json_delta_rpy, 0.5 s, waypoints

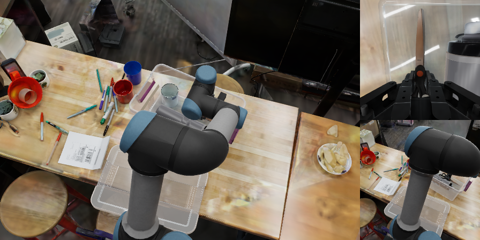R 585 51 43, 0 0 -100, -97 23 0, 17. Camera -116 -39 1270, 46 12 -88, 26 -97 0

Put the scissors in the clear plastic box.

{"arm": {"position": {"x": -1.8, "y": 0.3, "z": -12.2}, "rotation": {"roll": 0.0, "pitch": 0.3, "yaw": 0.1}, "grip": 0.38}}
